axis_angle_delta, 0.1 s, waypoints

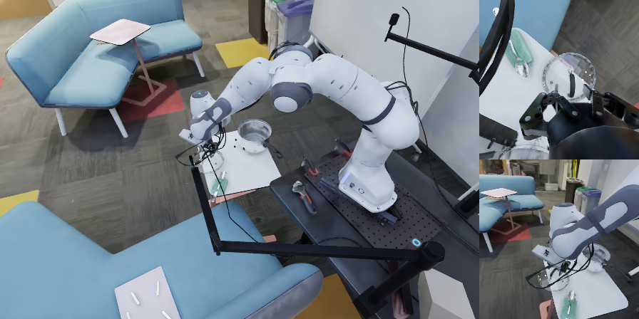R 550 405 68, -1 1 -100, 92 40 0, 61. Camera -330 743 1057, 57 -34 -75, -52 -86 0

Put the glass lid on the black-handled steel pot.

position: 0.1 0.1 -0.1; rotation: -0.70 -0.66 -0.29 0.5; gripper: 6.0
